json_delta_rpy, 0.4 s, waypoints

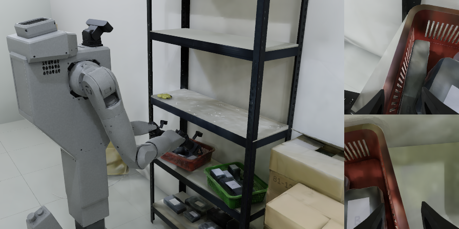R 721 -107 131, 73 -14 -67, -19 -98 0, 42. L 689 191 130, 71 26 -66, 34 -94 0, 42. Base. Camera -702 -1462 1096, 62 70 -34, 75 -66 0

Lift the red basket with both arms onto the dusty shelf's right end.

{"right": {"position": {"x": 23.4, "y": 1.4, "z": 2.2}, "rotation": {"roll": -0.1, "pitch": 0.2, "yaw": -0.7}, "grip": 0.47}, "left": {"position": {"x": 25.2, "y": 0.3, "z": 5.7}, "rotation": {"roll": -0.3, "pitch": 0.0, "yaw": 0.4}}, "base": {"forward": -0.3, "left": 0.0, "turn_left": 0.0}}
